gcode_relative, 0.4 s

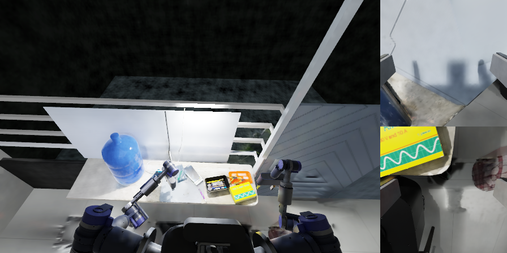R 414 -475 216, -1 0 -100, 1 -100 0, 90. L 481 225 75, -1 0 -100, -81 -59 0, 90. Camera -116 64 1354, 70 1 -71, 3 -100 1

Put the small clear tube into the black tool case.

T2 G91 G1 X-32.4 Y-99.7 Z12.0 A0.0 B0.0 C-11.8 S90.0
